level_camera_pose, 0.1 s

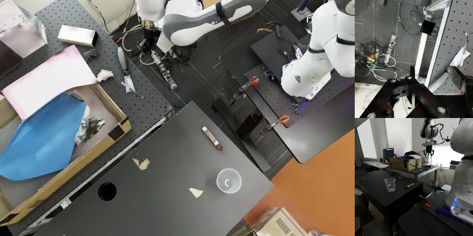R -78 856 522, -4 100 4, -64 0 -77, 61. Camera 1131, 0 96 28, 100 0 0
R481714381496600504436500423061

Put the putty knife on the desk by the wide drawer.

R469718383495600506426500433061
